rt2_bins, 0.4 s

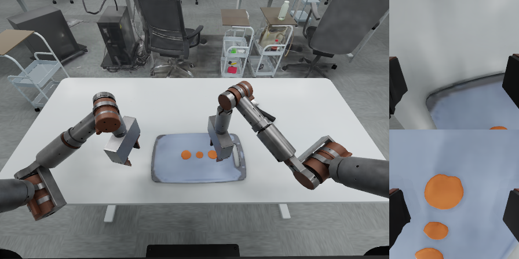R 550 -97 57, 0 0 -100, -97 -25 0, 72. L 517 239 87, 0 0 -100, 97 -23 0, 71. Base. Head 0 53. Camera 156 3 724, 60 -1 -80, -1 -100 1

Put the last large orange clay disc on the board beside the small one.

0 104 63 145 129 126 128 2 128 128 128 128 128 128 0 128 128 128 128 128
